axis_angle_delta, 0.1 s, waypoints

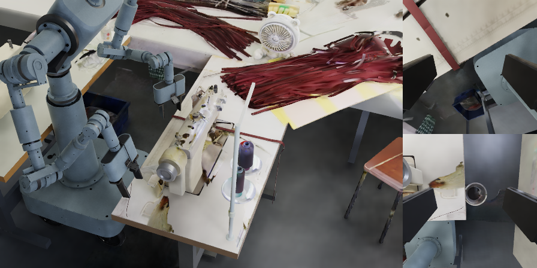R 393 -424 252, 27 -1 -96, -1 -100 1, 88. L 264 187 67, 0 -2 -100, -51 -86 2, 88. Camera 1050 -1428 1620, -26 68 -69, 93 36 0

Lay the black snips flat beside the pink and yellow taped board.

right position: 0.0 0.0 0.0; rotation: -0.61 0.29 -0.74 0.1
left position: 1.6 -8.4 0.4; rotation: -0.31 -0.32 -0.89 14.9
